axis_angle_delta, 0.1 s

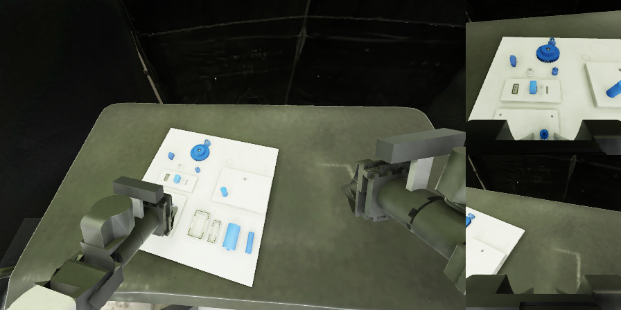R 332 -248 159, 77 12 -62, 16 -99 1, 30. L 331 169 34, 77 -19 -60, -24 -97 1, 28. Camera 189 -28 543, 51 5 -86, 1 -100 -5

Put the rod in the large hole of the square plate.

right position: 0.0 0.0 0.0; rotation: 0.19 0.98 -0.09 0.1; gripper: 3.0
left position: 0.0 0.0 2.6; rotation: -0.08 -0.37 0.93 0.5; gripper: 2.9
